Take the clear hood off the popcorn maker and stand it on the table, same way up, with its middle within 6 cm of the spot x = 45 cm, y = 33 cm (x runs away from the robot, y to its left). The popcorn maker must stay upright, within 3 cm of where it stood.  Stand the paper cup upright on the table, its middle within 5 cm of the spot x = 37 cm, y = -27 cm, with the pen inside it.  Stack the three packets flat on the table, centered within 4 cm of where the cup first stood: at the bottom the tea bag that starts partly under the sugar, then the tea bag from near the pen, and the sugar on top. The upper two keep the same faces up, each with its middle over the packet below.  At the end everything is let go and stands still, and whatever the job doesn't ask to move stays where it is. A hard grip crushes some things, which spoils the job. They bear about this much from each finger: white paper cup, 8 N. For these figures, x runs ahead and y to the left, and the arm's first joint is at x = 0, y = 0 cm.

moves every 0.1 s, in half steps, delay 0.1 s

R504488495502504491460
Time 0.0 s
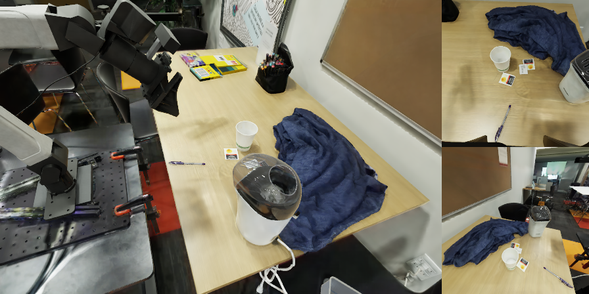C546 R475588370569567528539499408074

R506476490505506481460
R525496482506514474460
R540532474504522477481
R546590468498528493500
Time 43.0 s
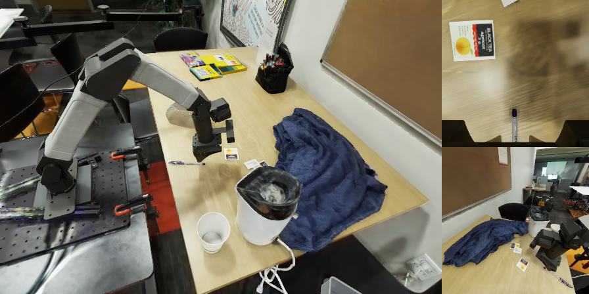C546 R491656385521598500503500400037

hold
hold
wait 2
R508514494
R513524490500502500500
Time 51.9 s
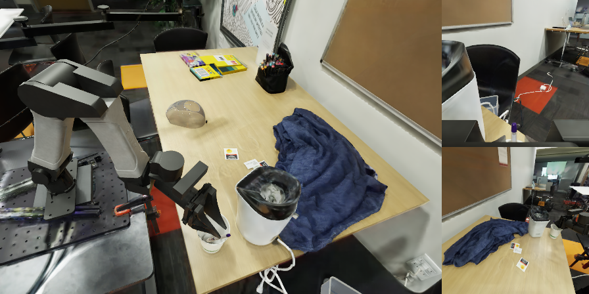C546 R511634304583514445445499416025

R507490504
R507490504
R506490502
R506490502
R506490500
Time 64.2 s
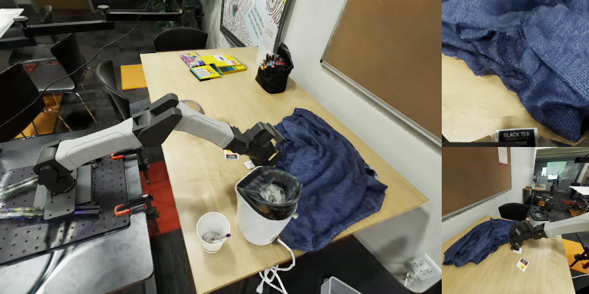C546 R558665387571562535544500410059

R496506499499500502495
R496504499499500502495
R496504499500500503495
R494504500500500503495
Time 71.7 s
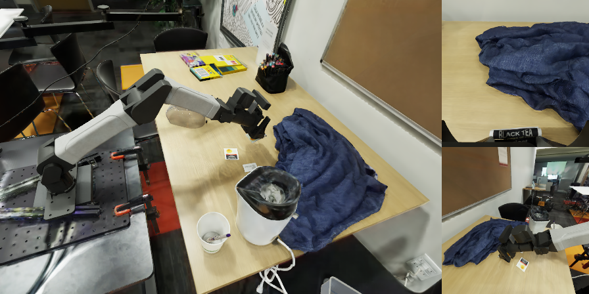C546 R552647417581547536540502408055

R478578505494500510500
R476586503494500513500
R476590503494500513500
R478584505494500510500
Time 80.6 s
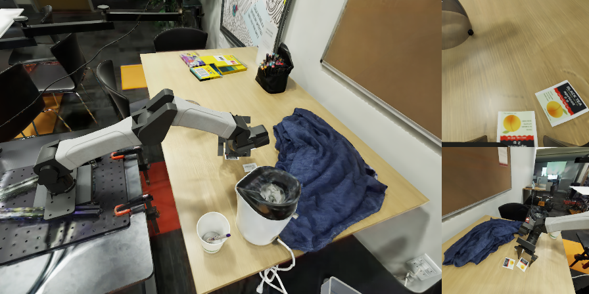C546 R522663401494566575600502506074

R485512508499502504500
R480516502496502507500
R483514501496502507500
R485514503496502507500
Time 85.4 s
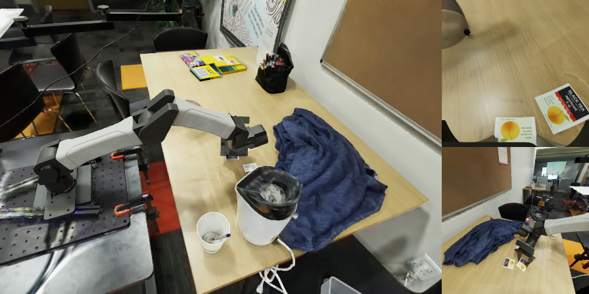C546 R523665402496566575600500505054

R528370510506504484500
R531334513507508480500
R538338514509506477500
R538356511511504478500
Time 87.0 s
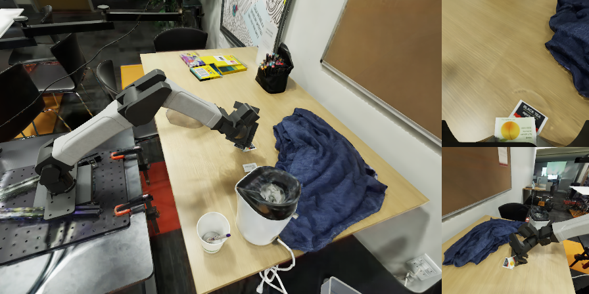C546 R535657412544562566585497447054

R564432520516556490500
R568424521519556487500
R570428520519554487500
R570432520519554487500
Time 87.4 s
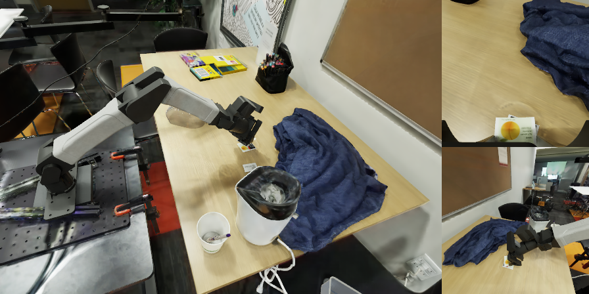C546 R541654416561558554568497427054

R565442516517552489500
R561450515517550489500
R550468509515538489500
R541480504512526489500
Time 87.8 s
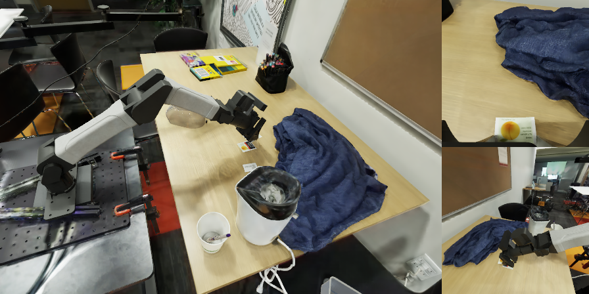C546 R547654419573555541549499413054

R536478501511516491500
R528472500509510492500
R524460502509506492500
R523454504508502491500
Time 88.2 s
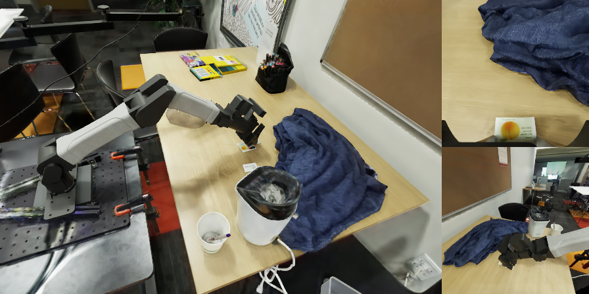C546 R547660417574557535543499410054

R520456504508500491500
R517462504506500492500
R513468503508500494500
R512472502507500495500
R510474501507498495500
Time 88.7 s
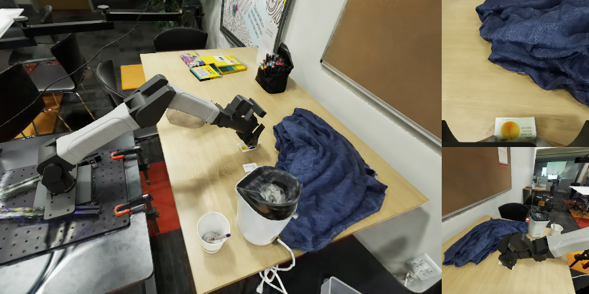C546 R547659417575556535542499409054

R509476502505498497500
R509474502505498497500
R510472501505498497500
R510472501505498497500
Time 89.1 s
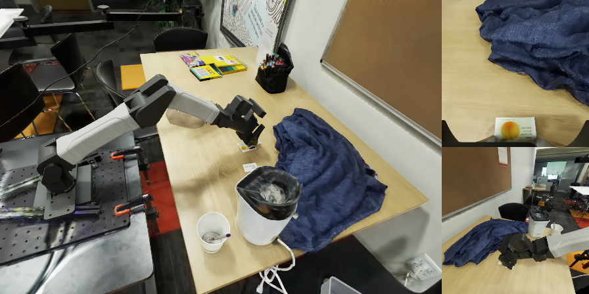C546 R547660417575556535542499409054

R510472501505498497500
R510472501505498497500
R509474502504498495500
R509474505504498495500
R507474504
R507474504
R509476502
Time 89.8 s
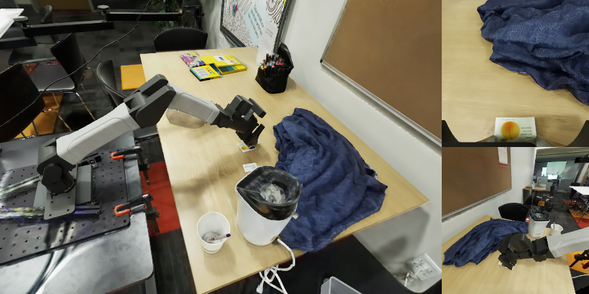C546 R547659418575556536543500410054

R507476501
R507478501
R507478501
R506480500
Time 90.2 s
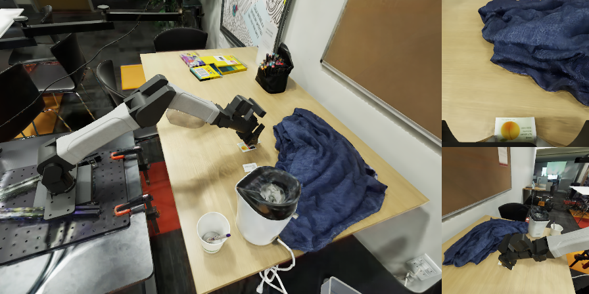C546 R547659418575556536543500410054

R506480500
R506486500
R501496498
R500504497
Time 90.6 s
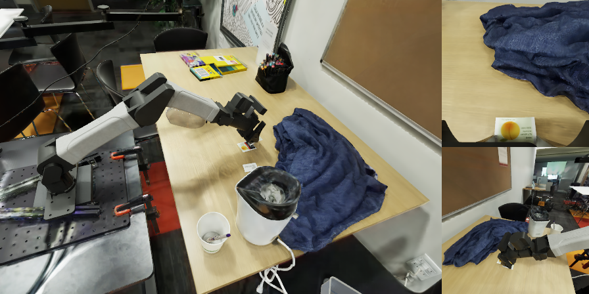C546 R548656418576554537543500410054

R500506497
R500506497
R500506497
R500506497
R500506497
R500506497
R497484497499500502490
R494462495
R486472491496500507490
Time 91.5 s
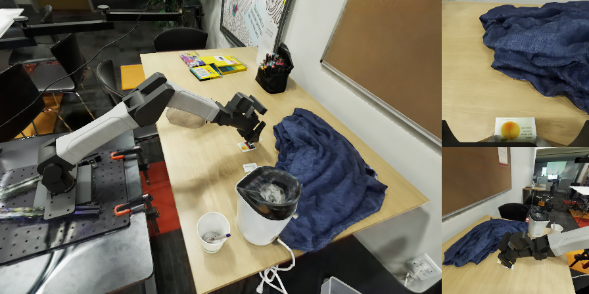C546 R547656418575556536543500410053

R482484490495500509490
R475524487493500515490
R467562483490500521490
R461586481488500524490
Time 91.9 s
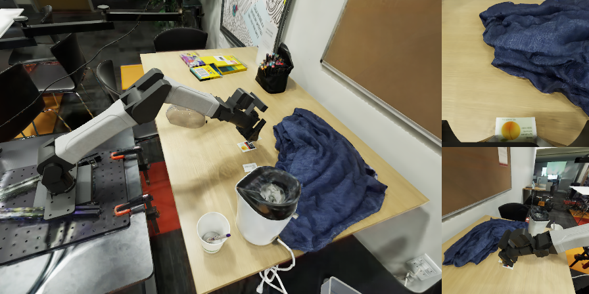C546 R545654416572560534543500410052

R470576485490500518522
R478568489493500515522
R488518495496500507516
R497472500500500500500
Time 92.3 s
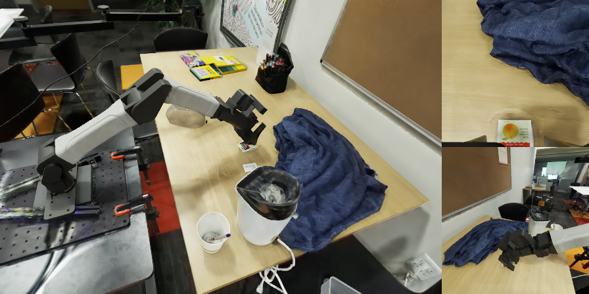C546 R543656415570564533543500410074

R501446496
R502422488503502497500
R501420467504508493500
R497434445504512493500
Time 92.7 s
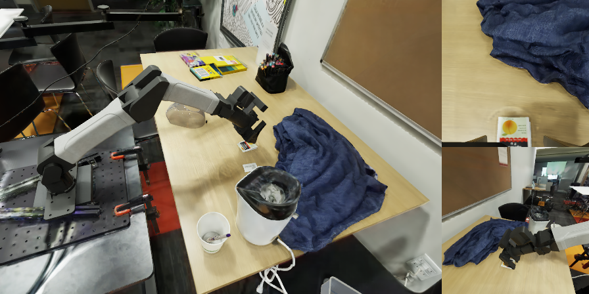C546 R543646413572562533542500409074

R489472423501516498500
R484506411499518504500
R484522429499516507500
R481528429498516506480
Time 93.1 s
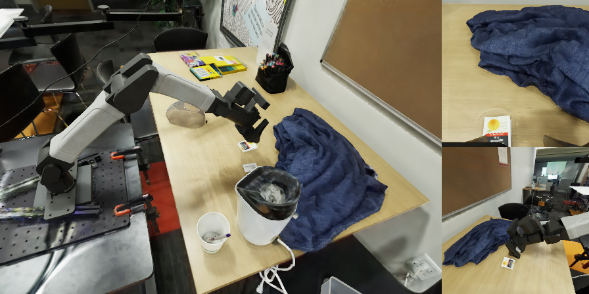C546 R542643401574561528535501406074

R481520429499516504480
R484508442499514504493
R492510438499514502506
R495516441499514502500
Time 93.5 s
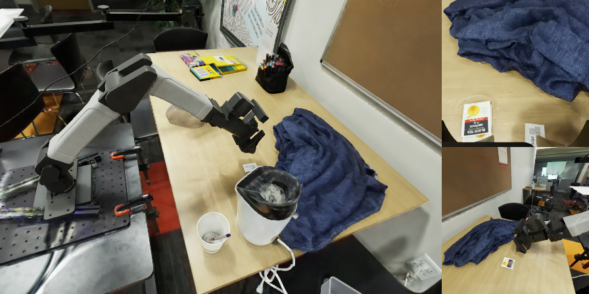C546 R540646391575562523529501404055

R492520457497512503500
R491536474498508506500
R493540489498506506500
R491548495498504506500
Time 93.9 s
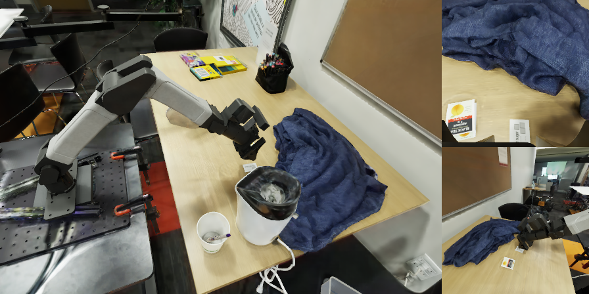C546 R541648386576562520525501403055

R490558494496504507500
R488568492497502510500
R482578490494502513500
R482584490494502516500
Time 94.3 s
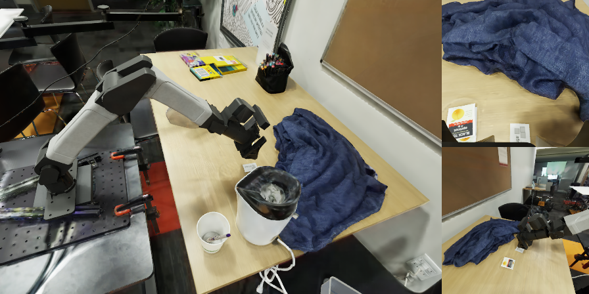C546 R542648386577561520525501403055

R482588490494502516500
R482586490494502513500
R485578490494502513500
R485568493495502512500
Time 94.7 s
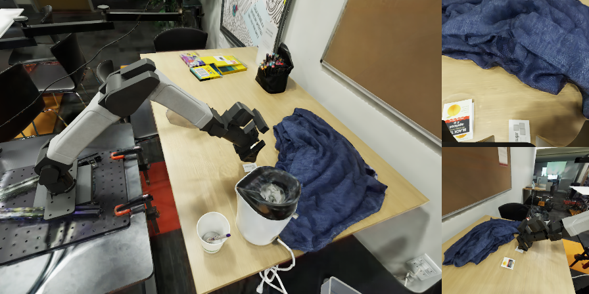C546 R541651385575562520525501403055

R485566493495502512500
R485562493495502512500
R485562493495502512500
R485562493495502512500
R486562491495502512500
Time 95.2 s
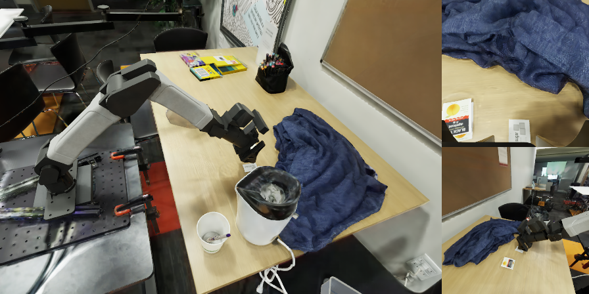C546 R541653385575563520525501403055

R488552492495502509500
R494528495498502506500
R501504498
R504492501
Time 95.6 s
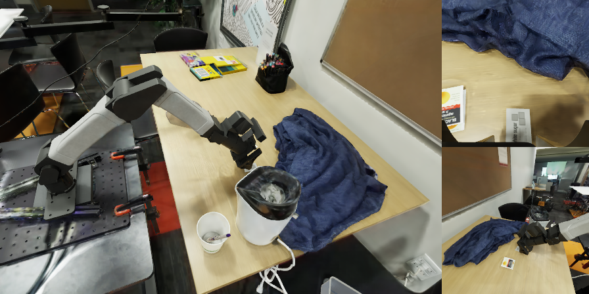C546 R538660384572568518524500403055

R506492502
R506492502
R506492502
R506492502
R506492502
R504494501
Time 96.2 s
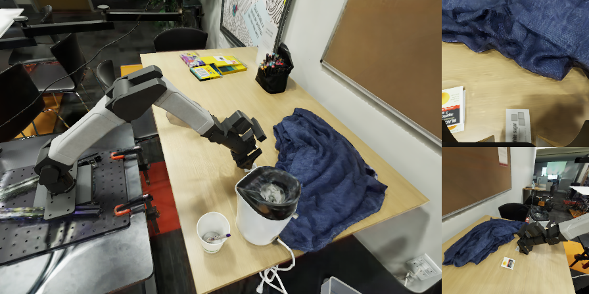C546 R539660384572567518524500403055

R503496500
hold
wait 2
R526494503502500494500
R546490505502500491500
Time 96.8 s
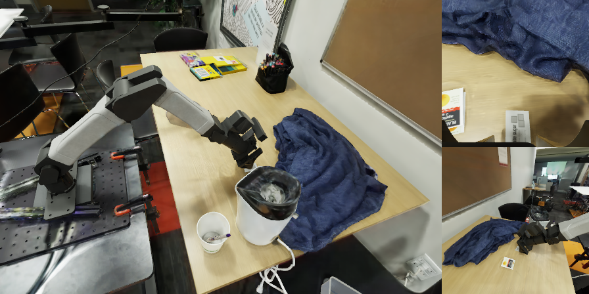C546 R540659384573566518523500403055

R546492505502500491500
R523514501
R503534500
R490546499498498506500
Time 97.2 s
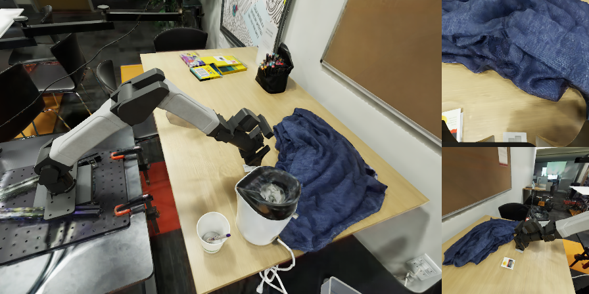C546 R547657385576562518522501403055

R486546498498498506500
R486536498498498506500
R486532498
R481534497498498506500
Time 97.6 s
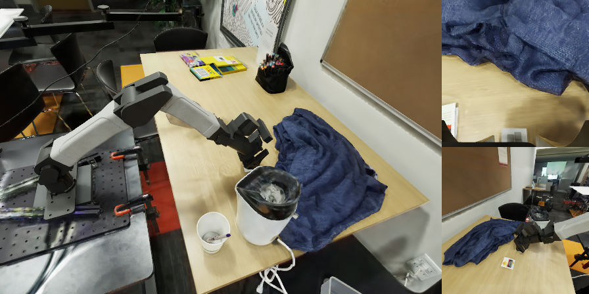C546 R546661385575564518522501403055

R479540498496498507500
R475546495498498509500
R473550495497498510500
R473546495497498510500
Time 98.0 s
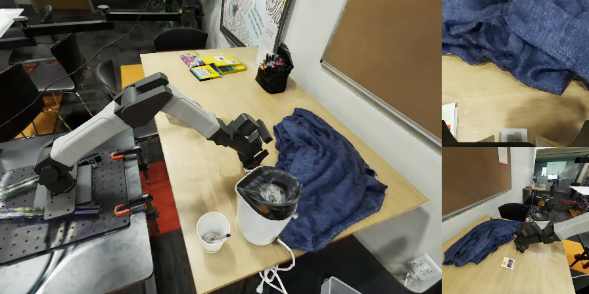C546 R546662385575564518522501403055

R475542495496498507500
R475538495496498507500
R475538495496498507500
R474538497498498509500
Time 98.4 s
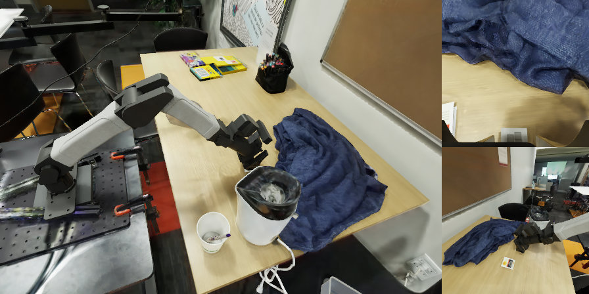C546 R546662385575564518522501403055

R475538495498498509500
R477536496498498509500
R483526499498498506500
R490512499
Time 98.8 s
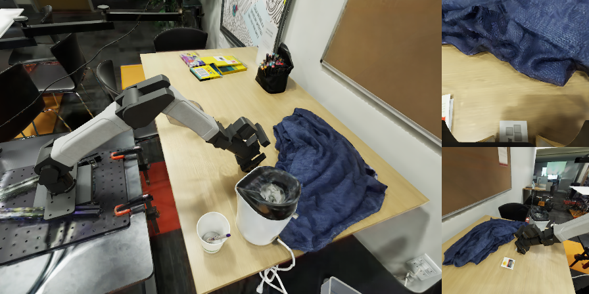C546 R544665384573566517522500403055

R490512499
R490512499497498503495
R490512499497498503495
R492512501499498504495
R490512502500498503495
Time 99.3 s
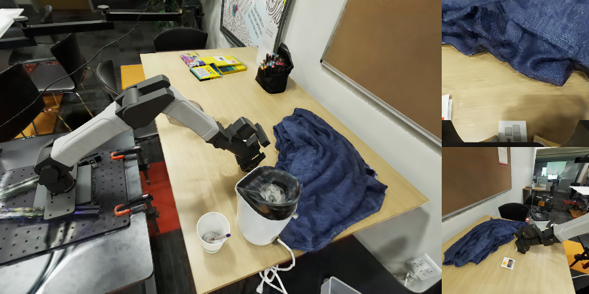C546 R544665384573566517522500402049

R492512501500498503495
R489512501499498504495
R489512501499498504495
R490512502499498504495
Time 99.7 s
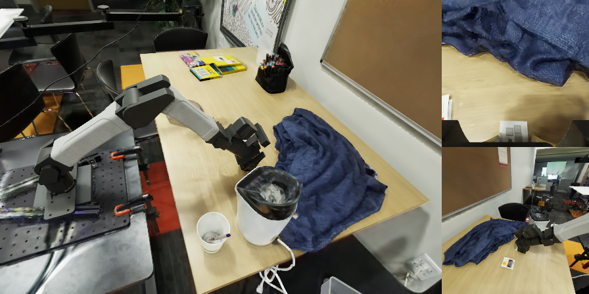C546 R544665384574566517522500402037

R500464503501498498495
R510418506502498491495
R515386513505498488495
R524354521506496484508
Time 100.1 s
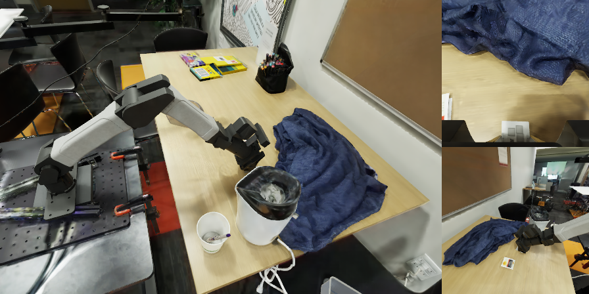C546 R542665383572568516522500402036

R530356523507496480500
R538378548508492478500
R538408569508488481500
R539418590507484480500
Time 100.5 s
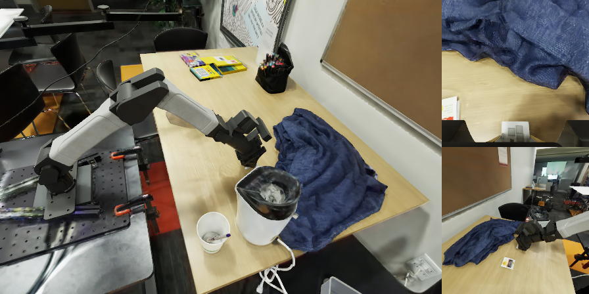C546 R544657384573566517522500403036

R538424613509480477500
R526444606507480482500
R520462603507480485500
R523462600506480484500
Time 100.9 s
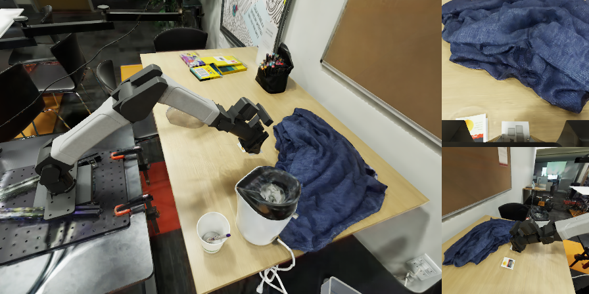C546 R547652399576560525531501405036

R525458589506482484500
R524456596507482482500
R522456595507482482500
R519460579507484485500
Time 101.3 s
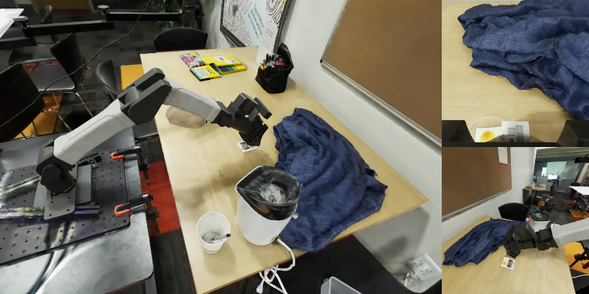C546 R549652410577556531537501407036

R514478561505488488500
R514488546505490488500
R513488534503492490500
R508486528504494493500
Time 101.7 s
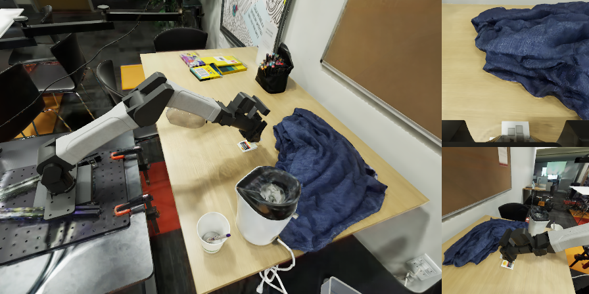C546 R549656414576555534540501409036

R506476526504494493500
R506468526504494493500
R503472524502494494500
R499478523501494496500
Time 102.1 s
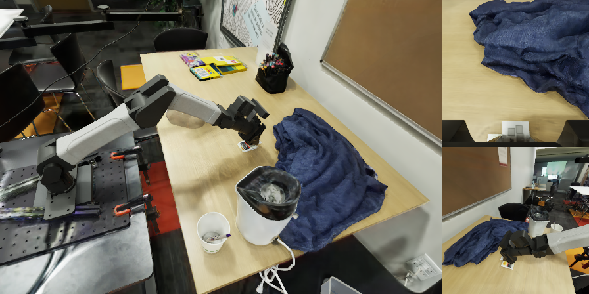C546 R549658414576556534541501409036

R498484521503494497500
R496488520
R495490519501494498500
R495490519
R495490519
R495490519
R495490519
R495490519
R496490517
R497490513
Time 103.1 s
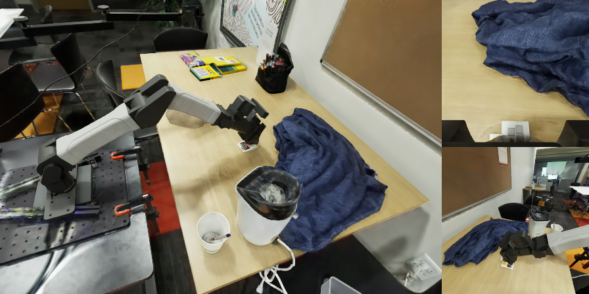C546 R548658416575556535542501409036

R501488508
R505488504
R506488500
R506488500
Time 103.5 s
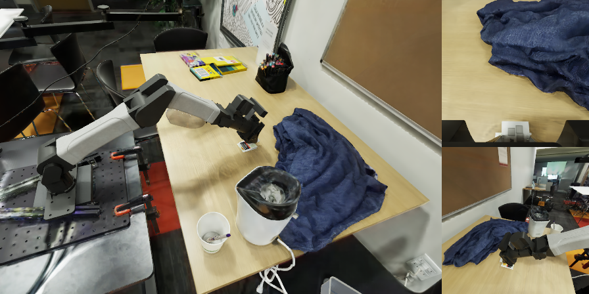C546 R548658417575556536543501410036

R506488500
R506488500
R506488500
R506490500
R506490500
R506488500
R504490501
R504490501
R504490501
R504490501
R503490503
R503490503
R504492501
R503492500
R503494500
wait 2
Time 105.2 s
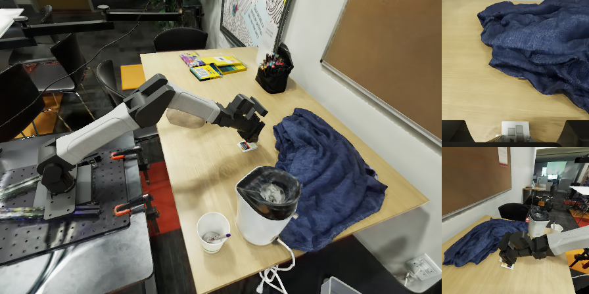C546 R548657417575555536543501410036

R479520490492500512490
R460542479488500524490
R466536482489500519490
R485516490495500509521
R494506495497500503521
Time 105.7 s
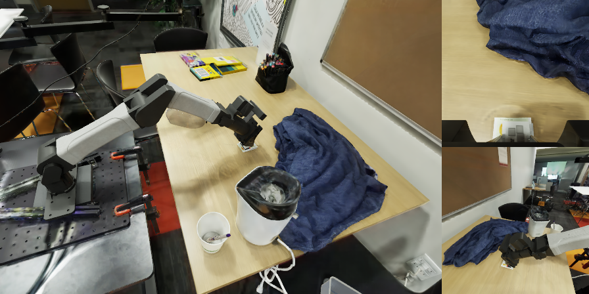C546 R544662415569564533543500410049

R503456500501500496515
R513406506506500490500
R507376504506500490500
R502354501506500487500
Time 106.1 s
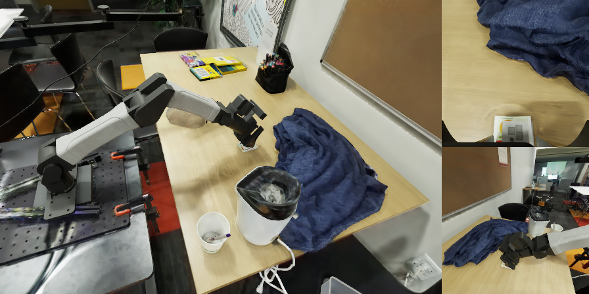C546 R544653415570563534543500410056

R478362492506500487518
R451392477504500493518
R430446465499502502508
R426488464495502509500
